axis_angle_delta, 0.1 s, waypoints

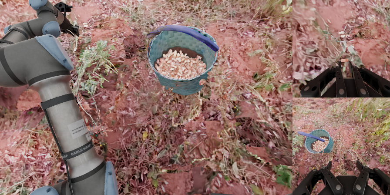R 373 -360 485, 51 2 -86, 2 -100 -1, 88. L 896 542 76, 37 -10 -93, -9 -99 7, 30. Camera 75 6 813, 47 6 -88, 8 -100 -3

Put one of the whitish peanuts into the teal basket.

left position: 0.7 -0.3 -1.3; rotation: 0.51 -0.07 0.86 4.0; gripper: 4.7
